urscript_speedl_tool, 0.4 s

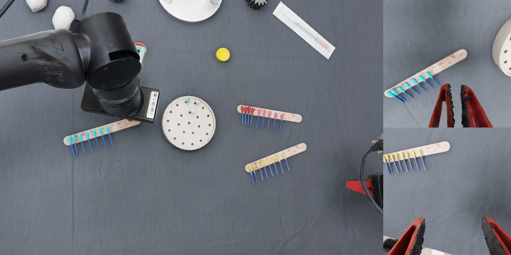R 455 593 -29, -19 98 6, 97 18 18, 50. L 47 649 83, 17 97 -17, 96 -20 -18, 13. Camera 719, 24 97 10, 97 -24 0

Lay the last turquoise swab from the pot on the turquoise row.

speedl(in_tool([0.000, 0.000, 0.000, 0.00, 0.00, 0.00]), a=5) # right
rq_move(126) # right
speedl(in_tool([0.055, 0.061, -0.003, -0.45, 0.51, 1.53]), a=5) # left
rq_move(222) # left
